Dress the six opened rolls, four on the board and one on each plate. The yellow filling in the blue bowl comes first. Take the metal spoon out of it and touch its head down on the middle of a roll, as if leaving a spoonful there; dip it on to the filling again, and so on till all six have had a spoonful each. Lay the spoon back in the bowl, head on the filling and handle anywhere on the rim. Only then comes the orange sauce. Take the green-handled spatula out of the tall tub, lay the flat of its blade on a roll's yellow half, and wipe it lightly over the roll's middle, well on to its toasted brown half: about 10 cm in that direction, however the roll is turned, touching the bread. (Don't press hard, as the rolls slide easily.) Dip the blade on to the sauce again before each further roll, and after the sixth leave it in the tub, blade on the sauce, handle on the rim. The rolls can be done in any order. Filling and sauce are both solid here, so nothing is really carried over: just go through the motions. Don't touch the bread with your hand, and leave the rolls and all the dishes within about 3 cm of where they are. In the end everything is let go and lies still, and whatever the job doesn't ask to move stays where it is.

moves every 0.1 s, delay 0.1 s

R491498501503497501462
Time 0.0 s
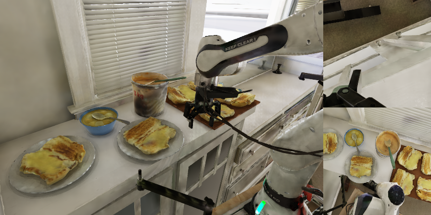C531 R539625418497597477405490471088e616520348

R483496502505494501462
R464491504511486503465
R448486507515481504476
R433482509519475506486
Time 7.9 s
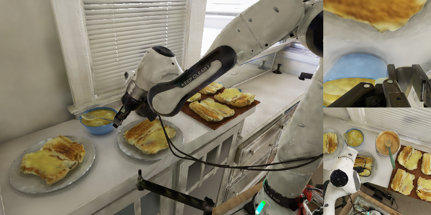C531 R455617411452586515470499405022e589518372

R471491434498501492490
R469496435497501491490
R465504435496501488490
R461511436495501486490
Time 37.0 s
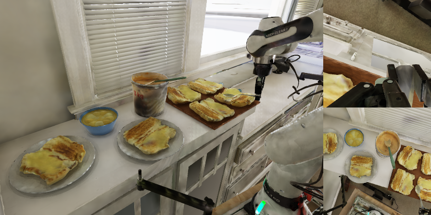C531 R616615467509599495449500414022e619519354

R543523555497504496490
R527520543498503497490
R515516532498501498490
R506507523
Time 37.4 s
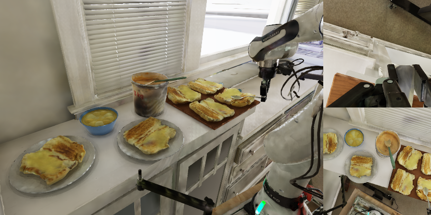C531 R629623478512599492444500417022e615517369

R503502517
R502499514
R501498513
R501498513
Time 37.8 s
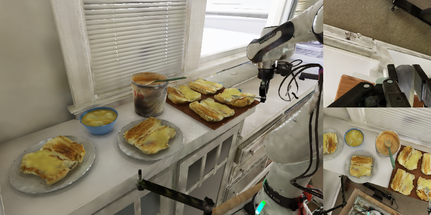C531 R630624480513599492444501417022e614517373

R501498513
R501498511
R501498509
R500498505
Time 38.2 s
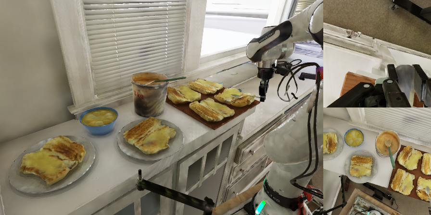C531 R630624482513599491445500417022e613517375

R500498501
R499498498
R499498496
R499498496
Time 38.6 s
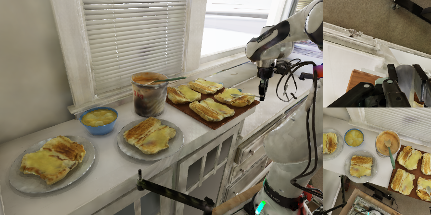C531 R630624484513599491445500417022e612517377

R499498496
R499498496
R499498496
R498498496
R498498496
R498498497
R499499498
hold
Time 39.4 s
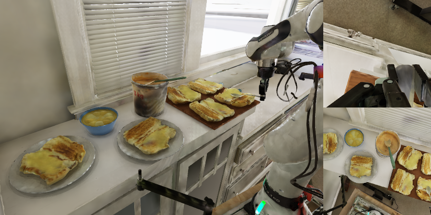C531 R630624483513599491445499417022e613517376

hold
R499502499
R499502499
hold
hold
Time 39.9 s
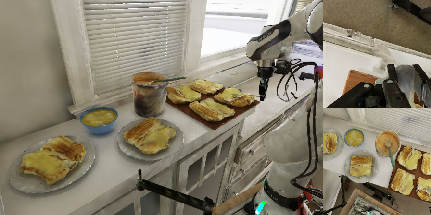C531 R630624483513599491445499417022e613517376

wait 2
R497493496
R494487492
R482480479
R471475466500502499490
R455473453500503498490
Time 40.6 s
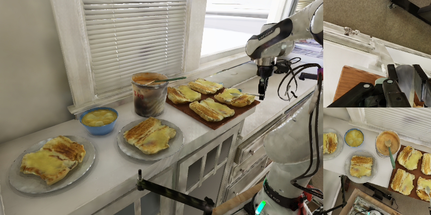C531 R627621480512599491445499416022e613517372

R445472444501503498490
R435473440501503497490
R429475438501503497490
R424478440501503498490
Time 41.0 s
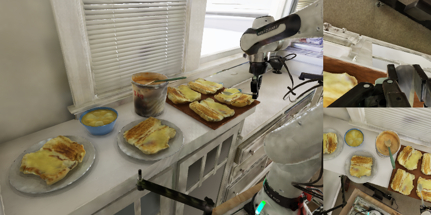C531 R610613466512599490444498417022e616518357

R420480442501503499490
R418482446500503499490
R417483449500504499490
R415485452499504499490
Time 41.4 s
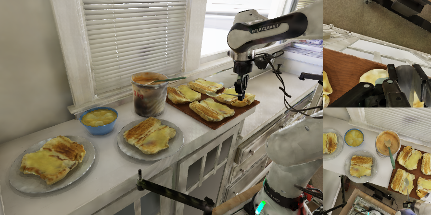C531 R585606450514599490443500418022e618521346

R414486455499504499490
R412486459499504499490
R409485462498504499490
R406485466497504499490
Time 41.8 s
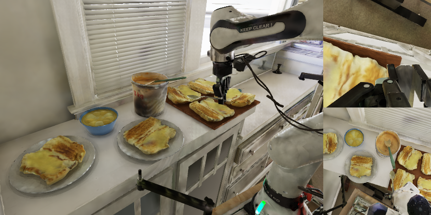C531 R559603435514599492441501419022e618522344

R403487469496504499490
R400490473496504498490
R398492474495504498490
R395495477495504497490
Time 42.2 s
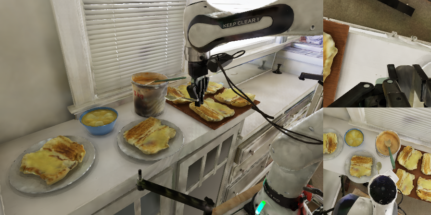C531 R533600424513599492439502421022e613519350

R393497479495504498490
R391501482495504498490
R389505484494504498490
R388512489495504498490
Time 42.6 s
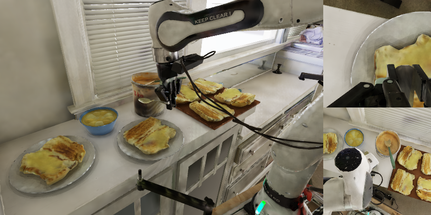C531 R505599416514599491437501422022e599517363

R388518495496504497490
R395528502497503496490
R401537506497503496490
R422543509498503496490
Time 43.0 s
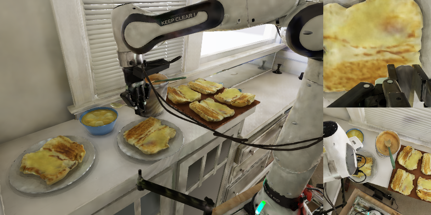C531 R477603412513598488436499423022e582521381

R439546510498503497490
R460538510499503497490
R473529509500503498490
R481517507
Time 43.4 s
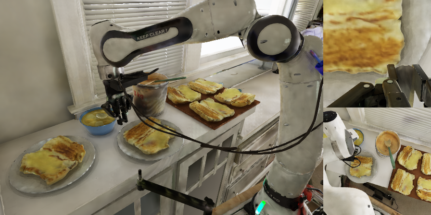C531 R462615413516598485435498424022e567530393

R486509506
R488506505503501500490
R490505505503501500490
R490506505503501500490
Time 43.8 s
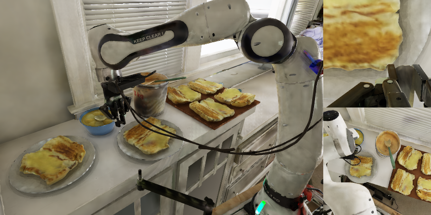C531 R461617413516597484435498424022e565532394

R491506505503501499490
R495498504
R500490502
R521479501
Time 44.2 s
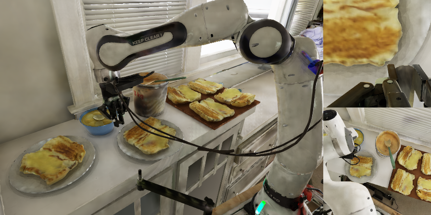C531 R459617414515598486434499424022e564532394

R540470501500502499490
R567467502
R589467501498502498490
R605474503498502498490
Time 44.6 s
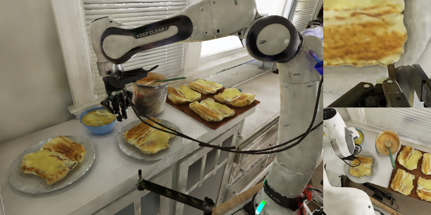C531 R465611416515598487433500426022e569528391

R612481503498502498490
R614488504499503499490
R614493504499503499490
R613498505498503500490
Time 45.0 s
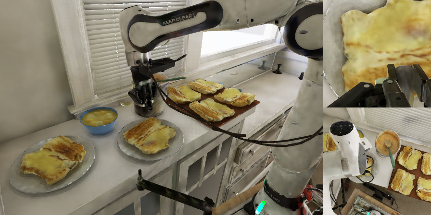C531 R490603420517598486431501427022e586520379

R611501505498502500490
R608504506497502501490
R605505506497502501490
R602508507497503501490
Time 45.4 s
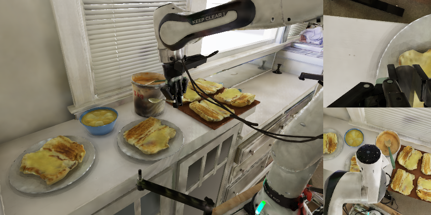C531 R519602426518597486429503429022e601517364

R600510509497502501490
R599514512498502501490
R598517515
R595521517499501500490
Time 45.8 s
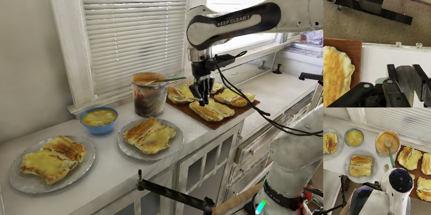C531 R546604432517597483427501432022e611518354

R592525519499501500490
R583533521
R576540523499501501490
R559544519
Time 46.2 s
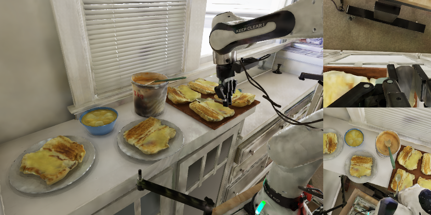C531 R572609440518597481425501434022e615520349

R544546514
R526540507
R515534502
R508523499
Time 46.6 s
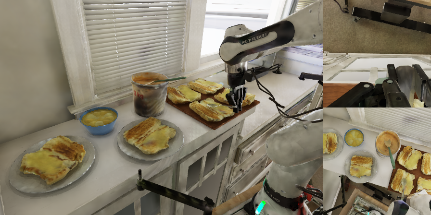C531 R585620445517597481424501435022e615519350

R506514497
R506509497
R506509496
R506509496
R506509496
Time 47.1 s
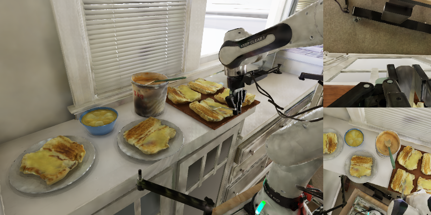C531 R585622445517597481424501435022e614519352

R506508496
R505506496
R504504496
R502501497
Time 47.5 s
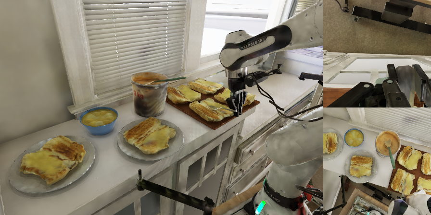C531 R586625445517597481425500434022e614519352

R501499498
R500498498
R499498499
R499498499
R499498499
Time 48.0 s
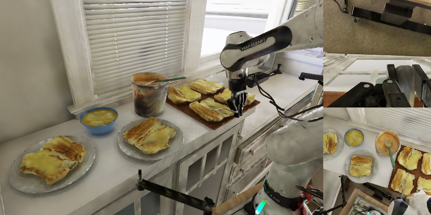C531 R587625445517597480425500434022e614519351

R499498500
R499498500
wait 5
R496491497
R492484495500501501490
R476476486501502501490
R461469479501503502490
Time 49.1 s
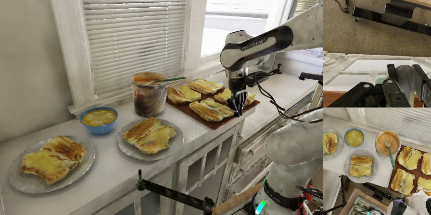C531 R586623444518597481425500433022e615520349

R440465471502505503490
R425463465502505503490
R415465463502506503490
R411467463502506503490
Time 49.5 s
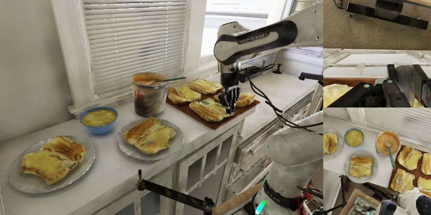C531 R571615436516597484424502435022e616521344

R410470465501507504490
R409472467500507504490
R407475470499507503490
R404477472499507503490
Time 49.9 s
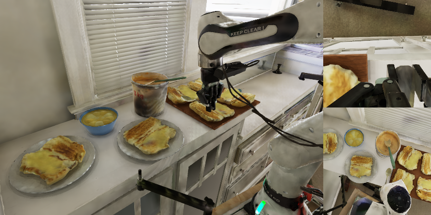C531 R546606426512599489421503439022e615521344

R401481474498507502490
R399484475498507502490
R396488477497507503490
R393491479497507503490
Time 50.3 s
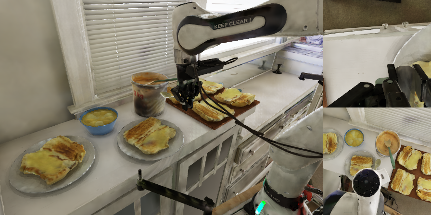C531 R521600418510599492418504443022e609519350

R390495482498507504490
R389499483498507504490
R389506487499507503490
R390512490499507502490
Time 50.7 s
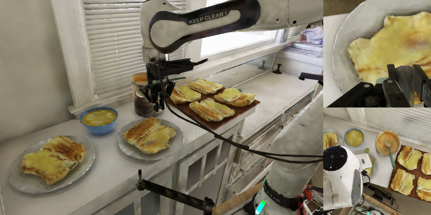C531 R494598411506600494415502448022e597518363

R391524493499506502490
R392534495499506502490
R403549497498506502490
R413561499498506502490
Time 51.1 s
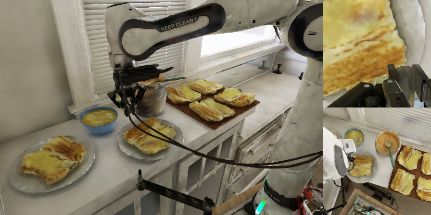C531 R467603409504600497413502451022e581521380

R435563500498505501490
R452561501498504501490
R468546501498504500490
R479533502499503501490
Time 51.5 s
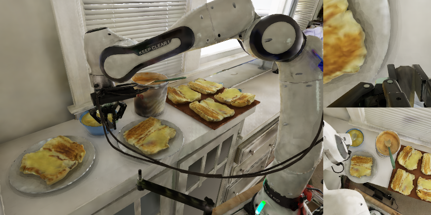C531 R452620408503600495411501454022e567530392

R485518501
R488510501
R490506500
R490505500
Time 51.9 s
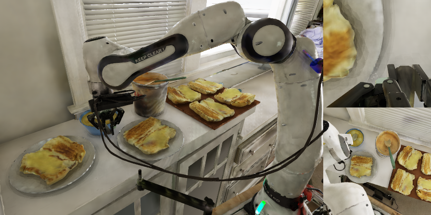C531 R449625409503600494411500454022e564532394

R491506500501502500523
R491506500501502500523
R492506500501502500523
R493506500500501500521
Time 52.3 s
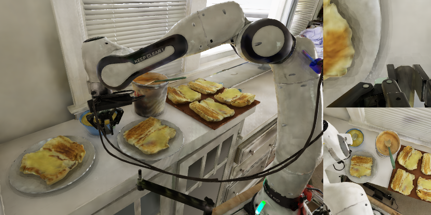C531 R448625409503600495411500455028e563533394

R496504500500501500512
R498502501
hold
hold
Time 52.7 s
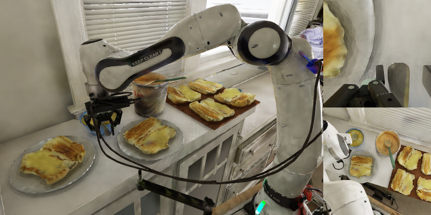C531 R447627409503600495410500456045e562534394

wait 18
R502500500
R502501500
R502501500
hold
hold
